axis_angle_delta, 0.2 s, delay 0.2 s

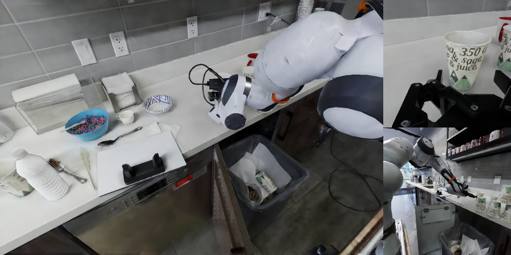R 789 -24 68, 82 -52 -22, -54 -84 1, 88. Camera 173 502 538, 66 -36 -66, -52 -85 -6

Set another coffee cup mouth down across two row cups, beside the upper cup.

position: 2.3 -1.6 -0.9; gripper: 8.8
